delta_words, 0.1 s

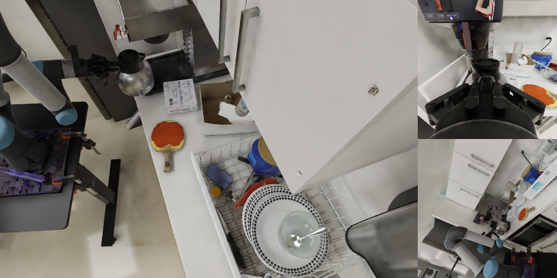R -400 872 794, 90 28 34, 35 1 -94, 22. Camera 1076, 0 89 46, 100 0 0

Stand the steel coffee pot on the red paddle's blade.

R right 4 up 6 near 15 ccw 1 close 22
